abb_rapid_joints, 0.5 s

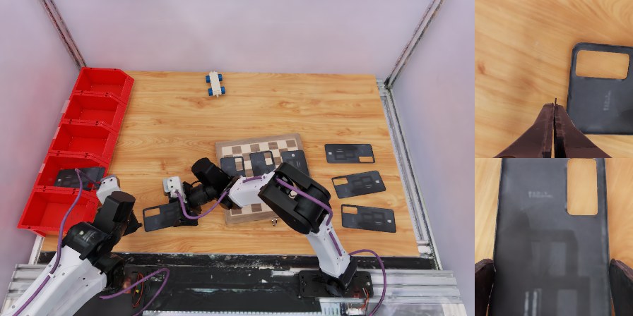R joints 55 123 65 22 -44 -26, 197 161 19, -24 88 -42, 96 26 0, 76. L joints -26 29 20 -46 -22 -43, 161 270 61, 65 9 -76, 33 -93 17, 1. Camera -157 -26 992, 49 0 -87, 2 -100 1
T_ROB_R: MoveAbsJ [55.0,122.8,65.2,22.4,-44.3,-25.9], vmax, fine, tool0;
T_ROB_R: g_MoveTo 75.7;
T_ROB_L: MoveAbsJ [-26.4,28.8,20.5,-46.0,-21.9,-42.5], vmax, fine, tool0;
T_ROB_L: g_MoveTo 0.8;

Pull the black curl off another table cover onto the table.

T_ROB_R: MoveAbsJ [55.0,122.6,65.2,23.1,-44.4,-25.9], vmax, fine, tool0;
T_ROB_R: g_MoveTo 90.7;
T_ROB_L: MoveAbsJ [7.8,32.9,34.4,-54.0,2.9,-6.9], vmax, fine, tool0;
T_ROB_L: g_MoveTo 0.0;
